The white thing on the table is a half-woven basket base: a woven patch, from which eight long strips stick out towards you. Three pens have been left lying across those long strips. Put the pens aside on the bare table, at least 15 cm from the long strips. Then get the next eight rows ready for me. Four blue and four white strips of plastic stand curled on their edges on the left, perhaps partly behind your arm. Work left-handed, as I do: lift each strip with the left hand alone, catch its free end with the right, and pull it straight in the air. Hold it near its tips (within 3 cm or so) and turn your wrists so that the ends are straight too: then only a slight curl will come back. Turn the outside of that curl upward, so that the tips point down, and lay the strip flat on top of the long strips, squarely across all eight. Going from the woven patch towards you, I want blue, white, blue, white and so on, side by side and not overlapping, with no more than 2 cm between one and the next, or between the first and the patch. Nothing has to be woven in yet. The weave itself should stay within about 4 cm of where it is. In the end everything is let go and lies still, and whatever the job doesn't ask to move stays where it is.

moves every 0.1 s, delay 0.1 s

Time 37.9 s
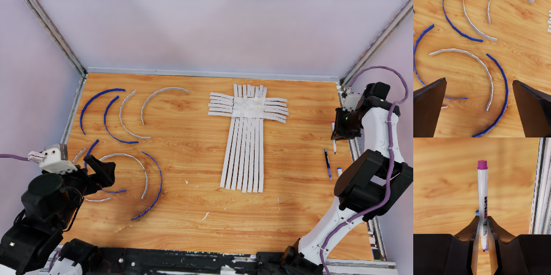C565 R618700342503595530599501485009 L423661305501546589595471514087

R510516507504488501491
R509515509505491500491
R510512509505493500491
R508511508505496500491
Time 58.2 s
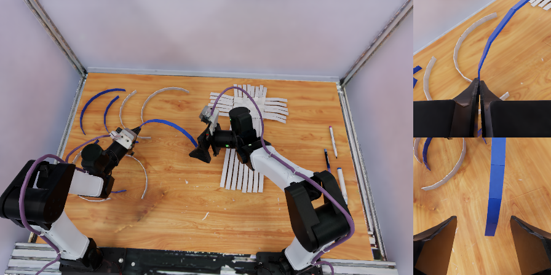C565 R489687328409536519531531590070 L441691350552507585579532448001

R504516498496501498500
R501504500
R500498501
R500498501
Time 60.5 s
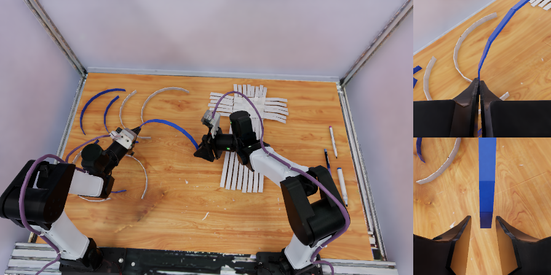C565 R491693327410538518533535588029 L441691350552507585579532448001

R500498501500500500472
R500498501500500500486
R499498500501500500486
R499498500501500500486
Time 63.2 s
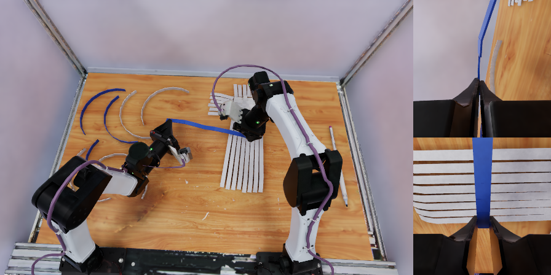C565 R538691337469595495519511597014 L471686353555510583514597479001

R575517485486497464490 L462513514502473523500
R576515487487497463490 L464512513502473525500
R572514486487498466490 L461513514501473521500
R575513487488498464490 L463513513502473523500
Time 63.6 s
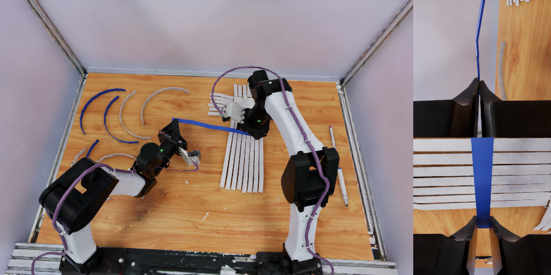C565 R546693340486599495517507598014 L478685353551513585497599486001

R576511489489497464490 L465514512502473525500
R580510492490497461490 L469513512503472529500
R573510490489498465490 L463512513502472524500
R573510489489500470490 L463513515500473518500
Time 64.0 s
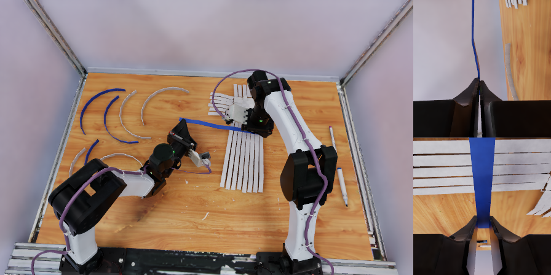C565 R552693341499600496514504599014 L484685353547516587482598492001

R573509489489501476490 L463515517499474513500
R577508490489502478490 L468515520499474510500
R571509487488502479490 L462515518499475508500
R570509487488502479490 L461516519498474507500
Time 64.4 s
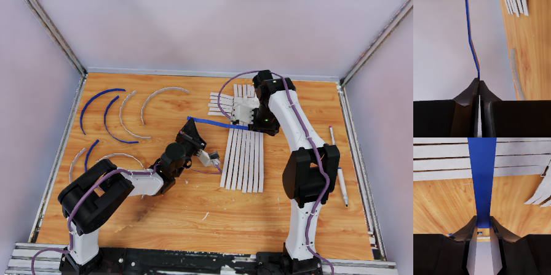C565 R561694343505600497514502599014 L492685354546517587476597494001

R570509488489502480490 L461516519498474507500
R576509489489502480490 L467516522498474507500
R571510488488502480490 L461516520499474507500
R560514496490502485490 L466519524498478504500
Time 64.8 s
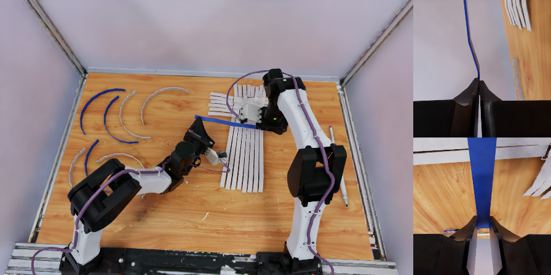C565 R566693344505600498514502599014 L498685355546517587475597494001

R549518505491501490490 L470521528498481501500
R545520506491502492490 L473522530497482499500
R539525508491502497490 L483525530497486496500
R531528508492502502490 L487527528496489494500
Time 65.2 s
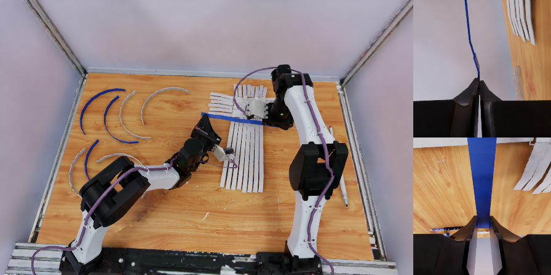C565 R572695350505600498512501599014 L503687359545515588477597495001

R525528510493502505490 L492527526496492493500
R520526503493501503490 L487525521496492495500
R513526502493501504490 L487524518496494495500
R509527501494501505490 L490523516496496494500
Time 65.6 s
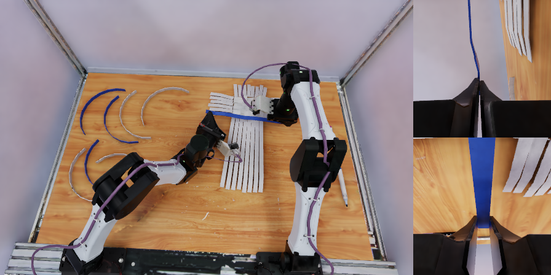C565 R575698354499600498511502599014 L506690363545514588482598493001

R507527503494501506490 L493523517496497493500
R505529501494501506490 L495523515497498493500
R503528499493501506490 L496520512497499494500
R502527497493501506490 L495519509498499494500
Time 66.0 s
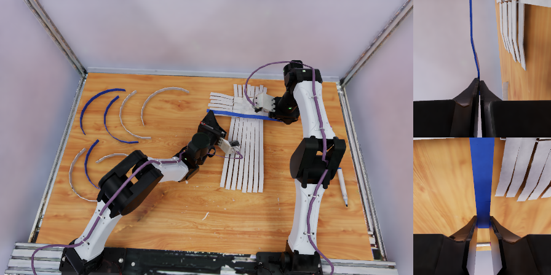C565 R576700357493600499511501599014 L508694367545514588487599491001

R501527497494501506490 L495517508498499493500
R500528495494501506490 L495517508498499493500
R500528495494501507490 L496518507498500493500
R499528496494500506490 L495516506499500493500
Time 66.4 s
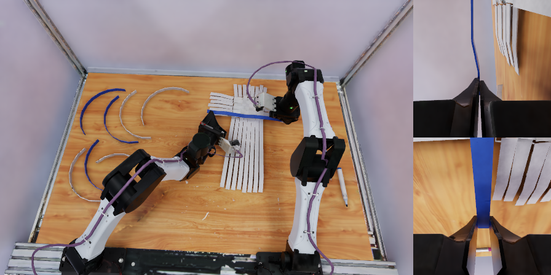C565 R577702359489599500511501599014 L508697368545514588491599489001

R498528495494500505490 L495513505499500495500
R498526495494500504490 L494510505499499496500
R499522495495500503490 L495507505499499496500
R499521494494500503490 L495507505499499496500
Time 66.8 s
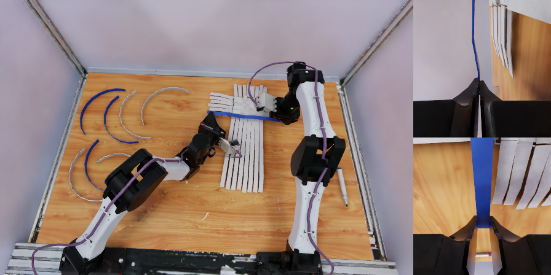C565 R577703359487599499511502599014 L508698368545513588493599489001

R499522494494501503490 L495507504499499497500
R499521493494500502490 L495508503
R499520493494500502490 L495506503
R500513494495500501490 L496503502
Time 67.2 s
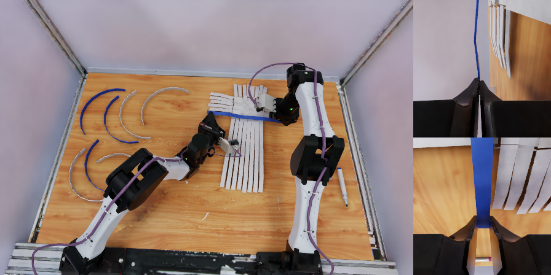C565 R576707359485599497512504599014 L507700368546513588495599488001

R501507494497500500490 L497499502
R502501496 L497498501
R502498497 L498498501
R502497497 L498498501
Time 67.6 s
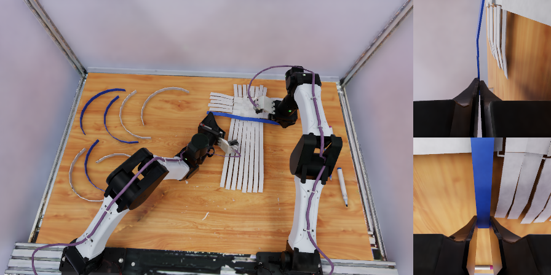C565 R576709358484599496512506599014 L507700369546513588495599488001

R502498497 L498499501
R502497498 L498499501
R502496498 L497499501
R502494499 L497499501
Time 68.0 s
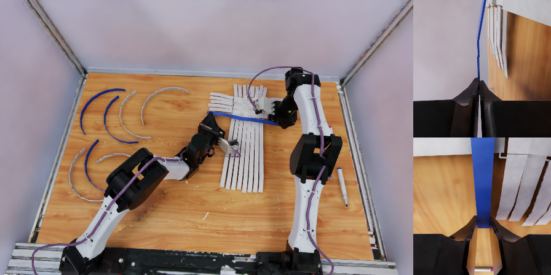C565 R576710358484599495512507599014 L508700369546513588495599488001

R501494499 L498499501
R501494499 L498499501
R501494499 L498499501
R501495499 L498499501
R501495499 L498499501
R501495499 L498499501
R501495499 L498499501
R501496499 L498499501
R501498499 L498499501
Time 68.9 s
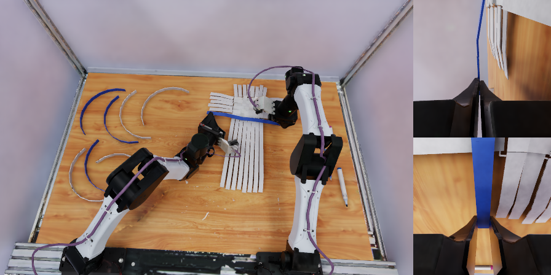C565 R576709358484599496512506599014 L508700369546513588495599488001

L498499501
L498500501
hold
L498499501501499500524
L498499501501499500524
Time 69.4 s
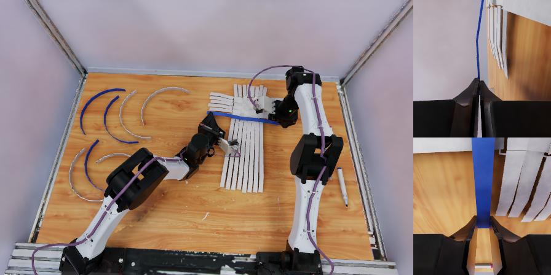C565 R576709358484599496512506599014 L507700369546513588495599488003

L499500500500500500520
R497502503 L507500497500503500500
R494502505502501502490 L514500492500506500500
R494502505502501502490 L514500493500506500500
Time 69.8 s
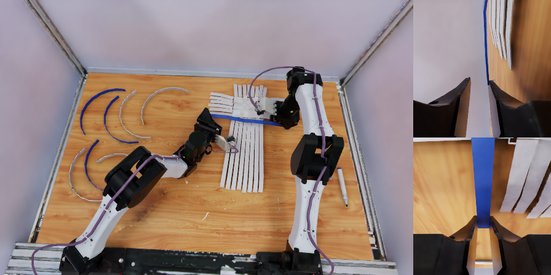C565 R578709356487599493511508599014 L503700371541513590496599488024

R494501506502501502490 L512500494500505500500
R494501505502501502490 L510501489497504500500
R495501505 L507502485494504500500
R495501504 L499501479489503500500
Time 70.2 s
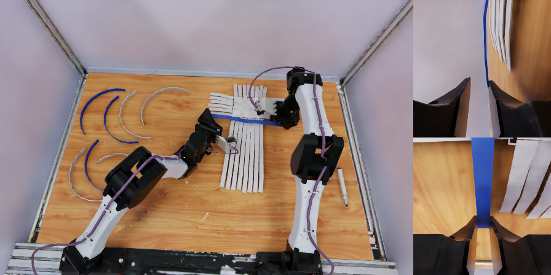C565 R578709356486599494511508599014 L504700370543513589496599488024

R497501503 L489499475483501500500
R497501502 L477487476481500498500
R499500501 L468476480481498496500
L463477482481498496500
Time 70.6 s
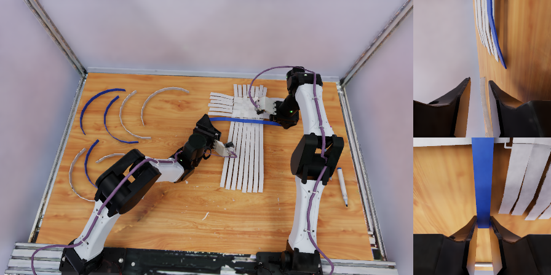C565 R577709357485599495512507599014 L502700364544524586493597476024

L456492481479496496500
L448507481477493497500
L450519480476492498500
L451522477476491498500
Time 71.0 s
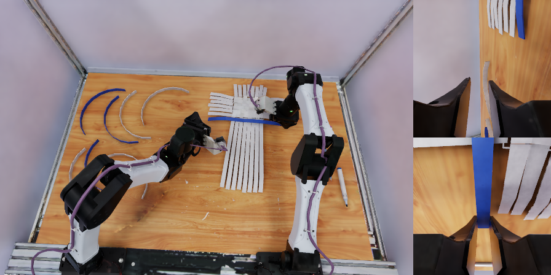C565 R577708357485599495512507599014 L490691360543535583500592461024

R500502500 L451519475476490496500
R500503499 L453517475478491496500
R500503499 L451514475478490495500
R500503499 L450515474478489495500
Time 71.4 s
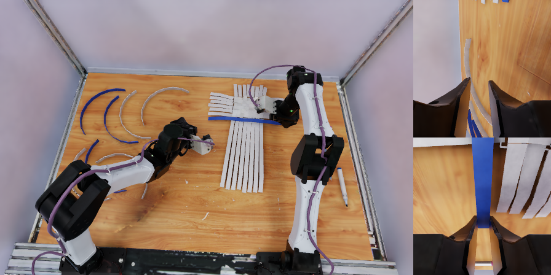C565 R577708358485599496512506599014 L478692356538547580506585447024

R500503499 L452517473478490496500
R500503498 L451518472477490496500
R500503499 L450519470476490496500
R500503499 L453519470477491496500
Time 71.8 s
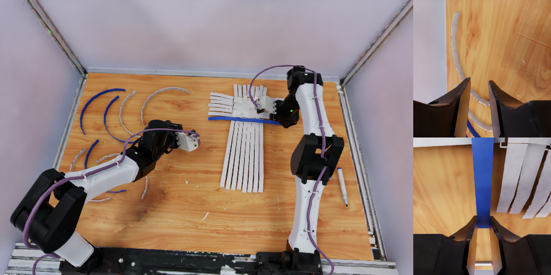C565 R577708358485599496512506599014 L467692353534556576514577438024

R500503499 L452520467476490496500
R500502499 L452520465476490496500
R500502499 L455521465477491496500
R500502499 L454521464476491496500
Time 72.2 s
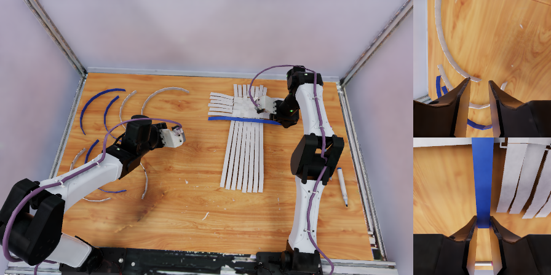C565 R577708358485599496512506599014 L452693348529566569524565428024

R500502500 L454520462475491495500
R500502500 L457520463476491495500
R500502500 L457517462475491495500
R500502500 L458514462476491494500
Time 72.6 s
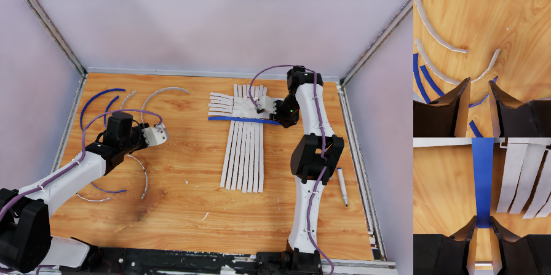C565 R577708358485599496512506599014 L439696343526576560533551421024

L462512464477492494500
L461507467478491493500
L462503468479492493500
L465502469480493493500
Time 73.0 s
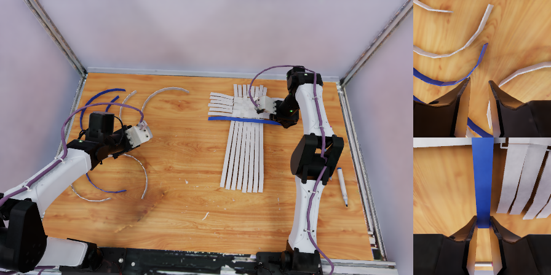C565 R577709358485599495512507599014 L425699337523584548543535417024

L464504467479493493500
L467505466478494493500
L469507466478495493500
L480510469481497495500
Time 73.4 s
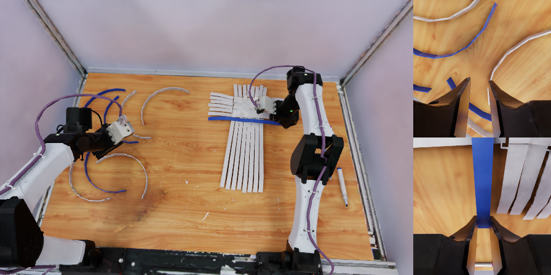C565 R577709358485599495512507599014 L414697334523588541552525418024

L486513469481498495500
L489512470482499494500
L488509474484499494500
L487508475485498494500
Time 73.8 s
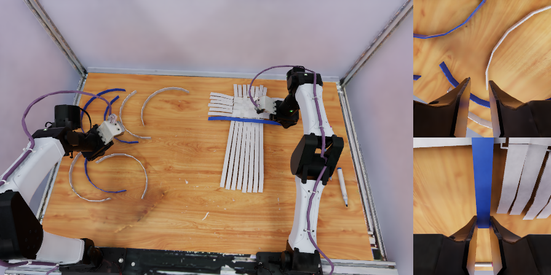C565 R577709358485599495512507599014 L408698331523592533555516418024

L491508476486498495500
L495508477487499495500
L496508478488499495500
L496507479488499495500
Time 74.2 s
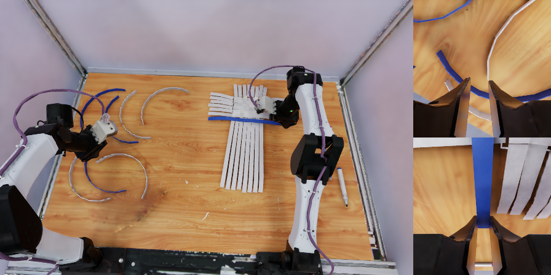C565 R577709358485599495512507599014 L403698329523593528557510419024

L495507479488499495500
L497506481489499495500
L500506481490499495500
L503506482491500495500
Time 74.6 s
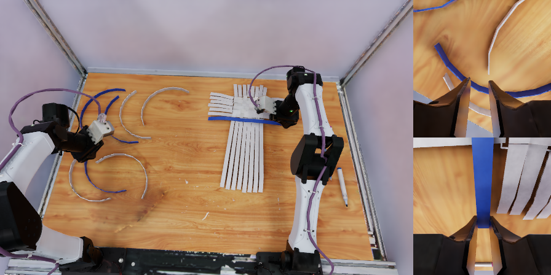C565 R577709358485599495512507599014 L400699328523594525559507419024

L504505483492500495500
L504505484492500495500
L504505484492500495500
L503505486493500496500
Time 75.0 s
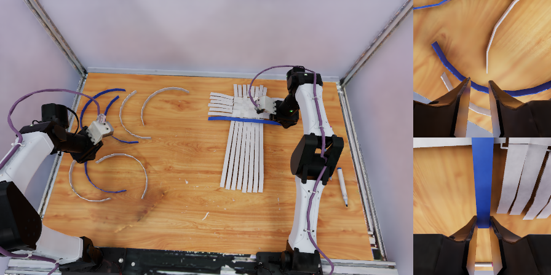C565 R577709358485599495512507599014 L401699326525594523559504419024

L503504489494500497500
L503501493496500498500
L502500496
hold
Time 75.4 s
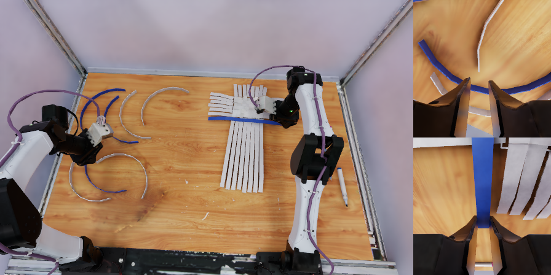C565 R577709358485599495512507599014 L401700324527594519559499419024

hold
hold
hold
R500500500500500500514 L500502501501500501506
R500500500500500500507 L500503502501500501506
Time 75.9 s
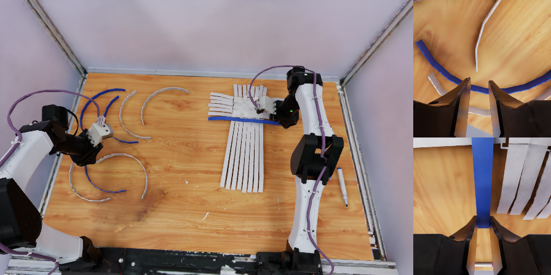C565 R577709358485599495512507599014 L401700324528594518559499419024

R500497500500500500506 L501510503501500501505
R500494500 L503516504
R500491500 L504520504
R500490501 L504522503
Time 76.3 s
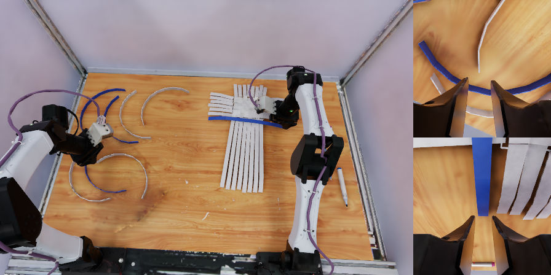C565 R577708358485599495512506599021 L401701325527594520559500419029

R500490500 L505521500
R500491499 L505518501
R500492498 L506517500
R500492498 L506517500
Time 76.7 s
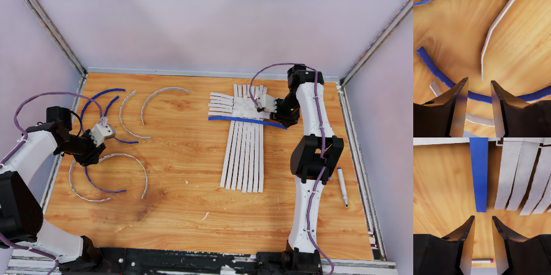C565 R577706358485599496512506599021 L401705326527594520559500419029

R500492498 L506517499
R500493498 L506515498
R500495498 L506512497
R500495499 L505509496
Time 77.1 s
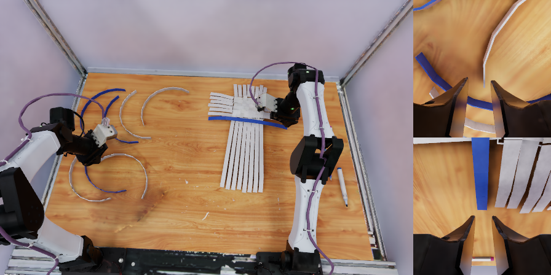C565 R577705358485599496512506599021 L402708327527594520558500419029

R500497498 L505508496
R500497499 L505508495
R500497499 L505508495
R500497500 L504507495
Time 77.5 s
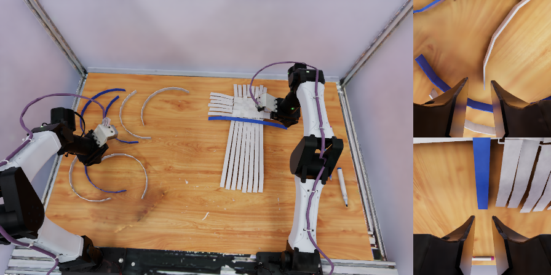C565 R577705358485599496512506599021 L403709327528594520559500419029

L501505497
L499502499
L498501500
L498500500
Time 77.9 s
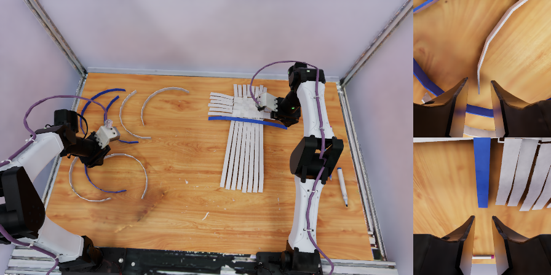C565 R577704358485599496512506599021 L403710326528594519559499419029

hold
hold
hold
hold
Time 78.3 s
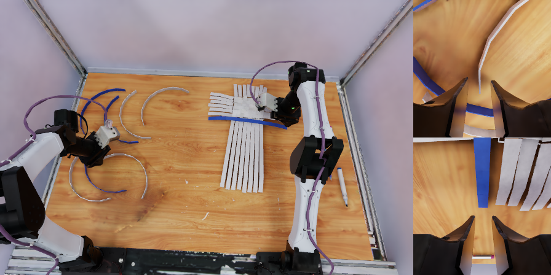C565 R577704358485599496512506599021 L403710326527594519559500420029

R499492495500500501540 L500500499499500500470
R497484490500500501540 L500500500500500500470
R489478483500501505539 L500500500500500500481
R480470478501503509511
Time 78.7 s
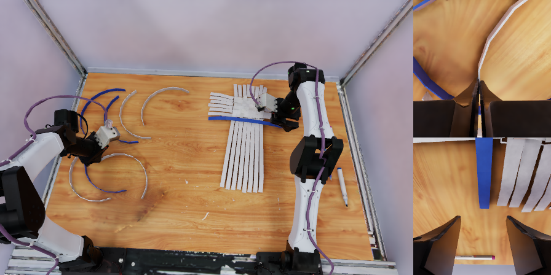C565 R577705356484599493512509599061 L403710326527594519559500420001

R468464481504505514507
R458462487508508518500
R451469489508509521500 L502486501
R447478488506509523500 L503474502
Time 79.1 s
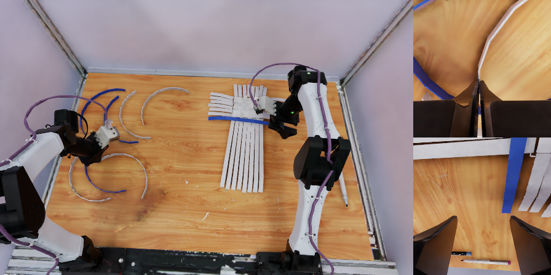C565 R570700349475596491515513598069 L403710326527594519559500420001

R448482489506510524500 L507460505502500499500
R448482490506510524500 L510447510505499498500
R460480495506508519500 L509452510507499498500
R459477497507508520500 L514458511511498495500
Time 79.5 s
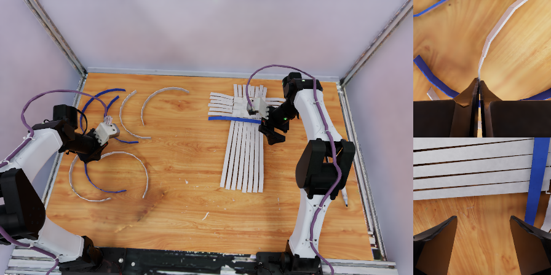C565 R556700342456590493521518596069 L405702328527594519559500419001

R457477495507508521500 L519467512515497491500
R452479489506509524500 L526475516519496487500
R448476488506510525500 L531481519523496485500
R445474491507510526500 L533484524526495484500
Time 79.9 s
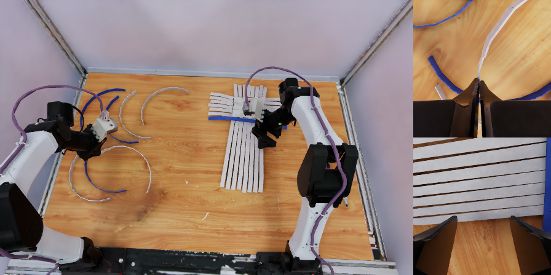C565 R545699338442582498526521594069 L409697328532590529562503422001

R445474492508510526500 L534483529528495483500
R446474492507510527500 L533480534530495483500
R447474492507510527500 L532476537532495483500
R447473494507510528500 L532474538533495483500
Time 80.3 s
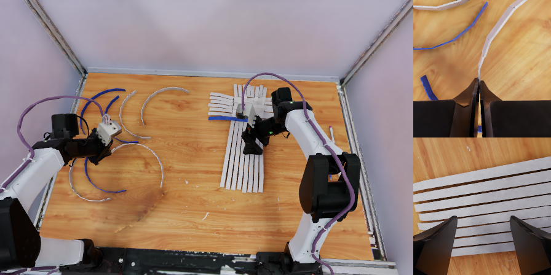C565 R533698333430571504530525592069 L417699330540581544567507426001

R447473494508509528500 L532472538534495483500
R447471495508509528500 L531469539534495483500
R447470495508509528500 L530466539535495484500
R448468496509509528500 L530462540536495484500
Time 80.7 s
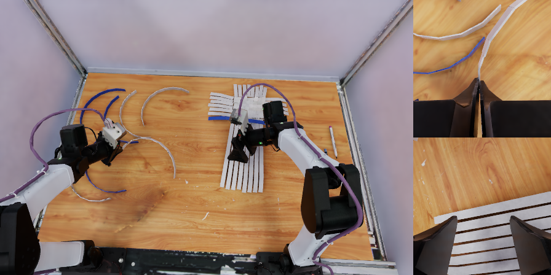C565 R518697327418555513535532588069 L426701336547562563574512434001

R448467496509508528500 L530462539537495484500
R449467501510507525500 L527465537535495484500
R453467506511505522500 L522467534532494485500
R461468509511504518500 L516464530529494487500
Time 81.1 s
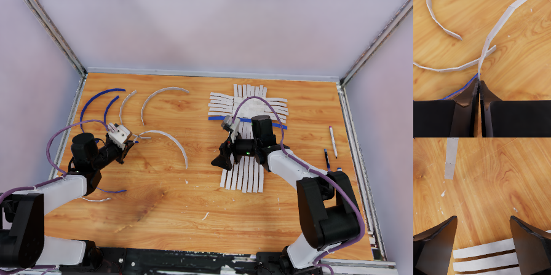C565 R504696324410540520536538586069 L435701341551541576578515439001

R469474511510503514500 L512460528528494490500
R477484510507503509500 L509461523525495491500
R482493508505503506500 L507465519521496493500
R485497507504502504500 L505470515518496494500
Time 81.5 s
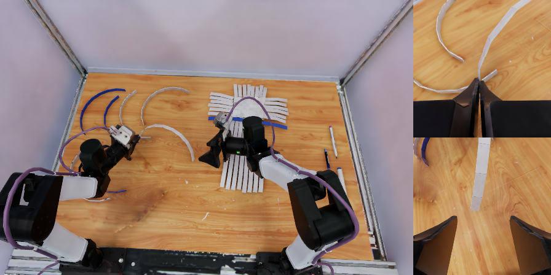C565 R496692326407530523533536587069 L439698346551526582581517444001

R487495507505502504500 L504473512516497495500
R488493508505502503500 L503476510514497495500
R488491508506502503500 L503478509513497496500
R488490509506501504500 L503479508512497496500
